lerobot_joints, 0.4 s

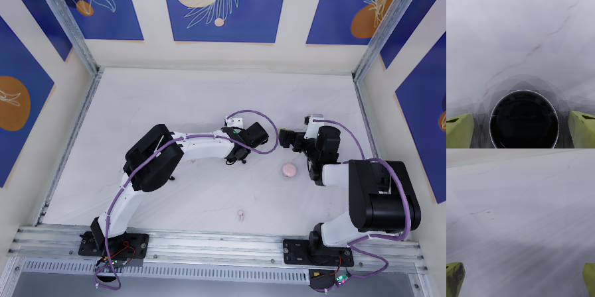R joints 0 88 23 39 -14 7, 388 -268 80, 87 24 -42, 17 -96 -21, 94. L joints -54 132 94 -32 -36 -53, 376 -41 17, 65 12 -75, 13 -99 -5, 73. Camera -132 -38 836, 50 3 -86, 4 -100 -1
{"right_j1.pos": -0.2, "right_j2.pos": 88.0, "right_j3.pos": 23.5, "right_j4.pos": 39.4, "right_j5.pos": -14.2, "right_j6.pos": 6.9, "right_grip.pos": 100, "left_j1.pos": -53.8, "left_j2.pos": 131.6, "left_j3.pos": 94.5, "left_j4.pos": -31.6, "left_j5.pos": -36.4, "left_j6.pos": -52.8, "left_grip.pos": 77}

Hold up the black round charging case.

{"right_j1.pos": -0.2, "right_j2.pos": 88.0, "right_j3.pos": 23.5, "right_j4.pos": 39.4, "right_j5.pos": -14.2, "right_j6.pos": 6.9, "right_grip.pos": 58, "left_j1.pos": -53.8, "left_j2.pos": 131.6, "left_j3.pos": 94.5, "left_j4.pos": -31.4, "left_j5.pos": -36.5, "left_j6.pos": -52.9, "left_grip.pos": 35}
